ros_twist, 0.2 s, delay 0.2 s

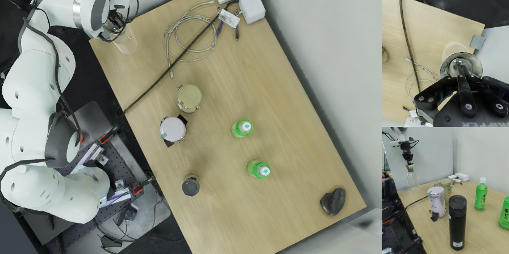R 443 411 254, -2 -1 -100, -14 99 -1, 5. Camera 399 -127 1361, 4 6 -100, 81 -58 0

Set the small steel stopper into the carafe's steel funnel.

twist: {linear: {x: 0.002, y: -0.001, z: -0.002}, angular: {x: 0.00, y: 0.00, z: 0.00}}
gripper: {position: 0.000}
